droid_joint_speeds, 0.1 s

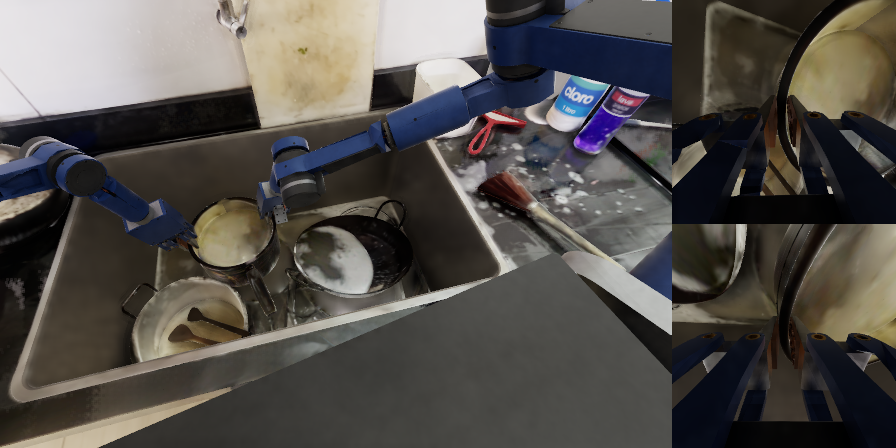R joints -14 81 -68 -119 -52 84, 551 -52 -159, 35 17 -92, -4 99 17, 9. L joints 12 66 -62 89 -53 125, 541 156 -155, 18 -15 -97, 7 -98 17, 10. Torso joints 20. Base. Head -21 55. Camera 17 -23 513, 54 -21 -81, -38 -92 -1

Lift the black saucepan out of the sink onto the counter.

[0.12, -0.11, -0.16, 0.08, -0.07, 0.03, 1.00, -0.11, -0.09, -0.11, -0.04, -0.08, -0.04, 1.00, 0.000, 0.000, 0.000, 0.00, 0.00, 0.00]
